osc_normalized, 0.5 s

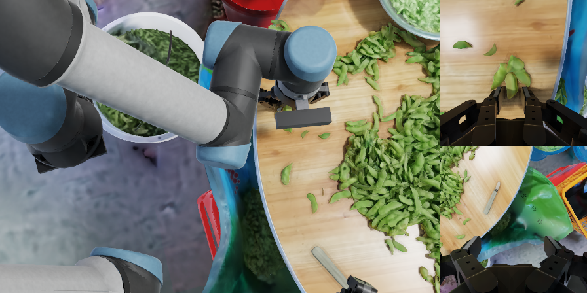R 331 -227 309, 0 -1 -100, -65 -76 0, 85. L 436 145 21, 1 0 -100, -98 21 -1, 27. Camera 223 -82 1061, 6 18 -98, 95 -30 0

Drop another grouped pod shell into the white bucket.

[0.000, 0.000, 0.000, 0.000, 0.000, 0.000, -1.00, 0.005, 0.029, 0.007, 0.000, 0.000, 0.000, 0.99]
